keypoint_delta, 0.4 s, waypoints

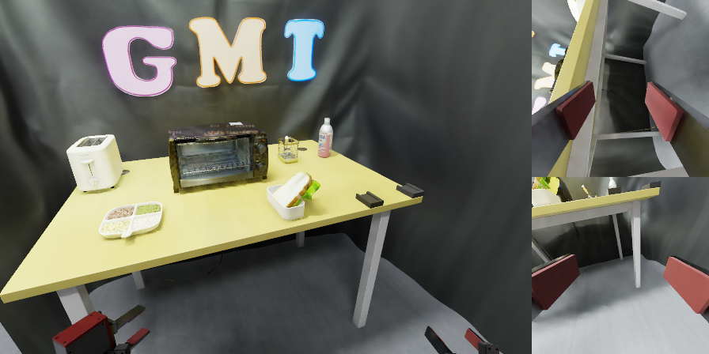R 399 547 360, -10 18 98, 98 17 6, 92. L -297 542 394, 44 18 88, 7 97 -23, 54. Base. Camera 440, 0 41 91, 100 1 0

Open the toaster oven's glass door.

R500500500505500501496499500 L506492501501491503523497486 B500500500
